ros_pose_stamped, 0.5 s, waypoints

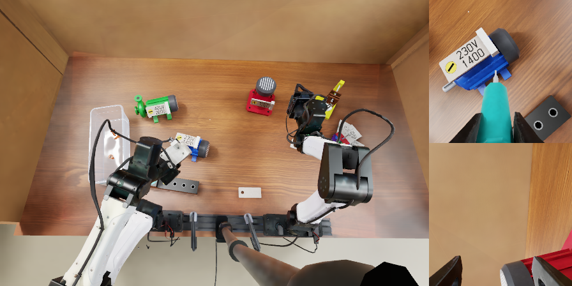R 477 -263 166, 97 4 -25, -25 5 -97, 53. L 186 166 192, 52 -31 -80, -70 -69 -18, 21. Camera -37 23 930, 36 2 -93, 4 -100 -1
right_pose: {position: {x: 0.4767, y: -0.2633, z: 0.1661}, orientation: {x: -0.554, y: 0.562, z: -0.411, w: 0.457}}
right_gripper: {position: 0.0532}
left_pose: {position: {x: 0.1855, y: 0.1657, z: 0.1919}, orientation: {x: 0.864, y: -0.391, z: 0.315, w: 0.037}}
left_gripper: {position: 0.0215}

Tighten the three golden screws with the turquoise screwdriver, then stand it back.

right_pose: {position: {x: 0.4767, y: -0.2632, z: 0.1662}, orientation: {x: -0.553, y: 0.562, z: -0.411, w: 0.457}}
right_gripper: {position: 0.0540}
left_pose: {position: {x: 0.1538, y: 0.2591, z: 0.1716}, orientation: {x: 0.803, y: -0.593, z: 0.061, w: 0.004}}
left_gripper: {position: 0.0000}
